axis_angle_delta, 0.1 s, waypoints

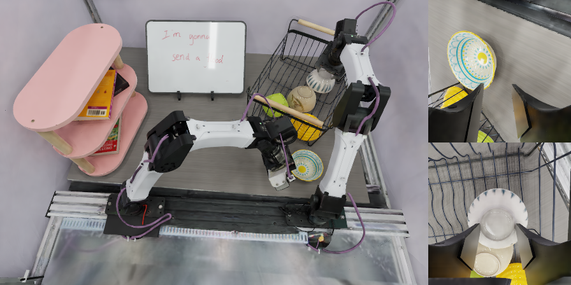R 552 -386 135, 51 -26 -82, -53 -84 -6, 54. L 152 -196 94, -27 -57 -78, -28 82 -50, 37. Camera -187 28 887, 46 2 -89, 6 -100 0

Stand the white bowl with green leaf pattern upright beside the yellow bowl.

right position: 0.1 1.4 6.5; rotation: 0.25 -0.96 0.09 7.5; gripper: 1.3
left position: 0.4 -0.8 2.0; rotation: -0.92 0.21 0.32 6.7; gripper: 3.8
